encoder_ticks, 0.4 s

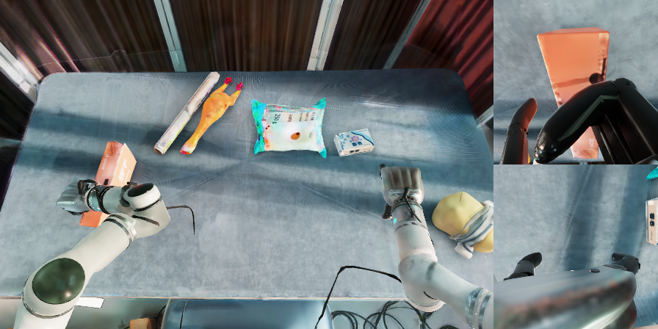R joints 36 -74 30 -98 -10 57 -74, 481 -365 117, 8 -1 -100, 99 -13 8, 100, tips -1 71 137, -7 158 143, -16 79 91, -33 80 77, -49 79 65. L joints -77 -106 -26 -30 -50 79 62, 519 356 86, 33 -8 -94, 22 98 -1, 94, tips -9 72 142, -3 153 150, 11 78 90, 26 80 78, 42 87 67. Camera 188 -36 863, 47 1 -88, -3 -100 -3
2462,1208,2389,938,1937,2701,1206,100,-1,71,137,-7,158,143,-16,79,91,-33,80,77,-49,79,65,1166,840,1750,1708,1476,2947,2757,94,-9,72,142,-3,153,150,11,78,90,26,80,78,42,87,67

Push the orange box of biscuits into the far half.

2462,1208,2389,938,1937,2701,1206,104,-1,72,137,-7,157,143,-16,79,91,-33,80,77,-49,79,65,1234,1013,1776,1362,1512,2987,2710,103,-9,71,142,-3,153,150,11,78,90,26,80,78,42,87,67
